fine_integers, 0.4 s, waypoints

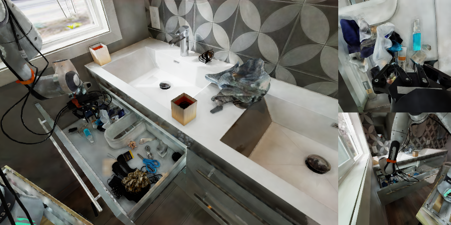R 466 229 -221, -8 -14 -99, -87 49 0, 45. Camera 118 -495 448, 61 36 -71, 46 -89 -6
46602,22871,-22051,15086,-25920,1155,4521

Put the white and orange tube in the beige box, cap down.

46847,23420,-23933,14584,-24947,2042,4505
